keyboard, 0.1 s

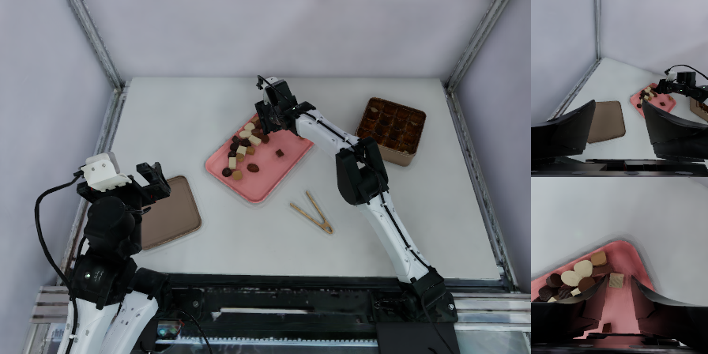R 4 924 745, -32 69 65, 90 0 44, 42. L -283 649 396, -20 7 98, 95 -21 21, 90. Camera 946, -1 86 51, 100 1 0

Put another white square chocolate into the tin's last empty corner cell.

R> x3
